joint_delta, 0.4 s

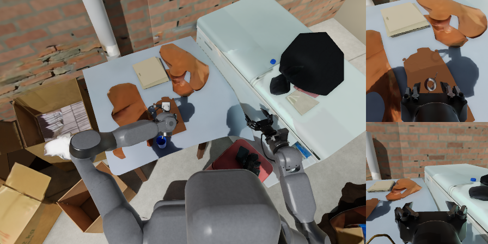R joints -78 45 50 119 46 -34 -8, 540 -328 201, 92 25 -29, 26 -96 1, 88. L joints -27 -57 79 -92 -133 11 -55, 624 104 28, 57 -1 -82, -1 -100 0, 53. Camera 8 52 1175, 45 -3 -89, -4 -100 1

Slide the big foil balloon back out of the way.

R500500500500500500500501 L452553480435465509454506
